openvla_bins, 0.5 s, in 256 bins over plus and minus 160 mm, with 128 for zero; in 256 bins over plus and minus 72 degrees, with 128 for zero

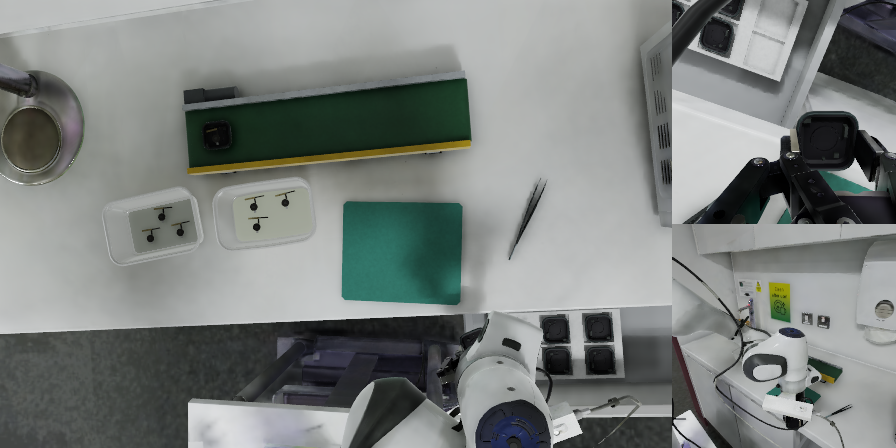R 220 190 830, 17 -3 98, -89 42 17, 47. Camera 917, -17 1 -99

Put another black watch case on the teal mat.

82 68 128 118 129 70 17
